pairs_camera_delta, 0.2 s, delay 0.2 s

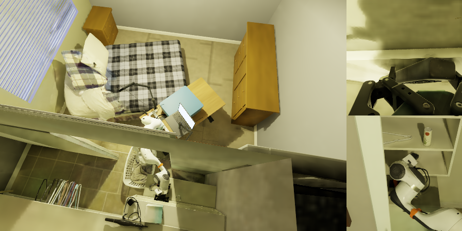R -128 909 1726, -17 94 29, 98 20 -8, 87. Camera 2770, 0 -36 -93

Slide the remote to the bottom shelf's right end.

position x=-38 y=-18 z=+2 rotation rx=+2.1 ry=+1.3 rz=+3.7 grip=-1
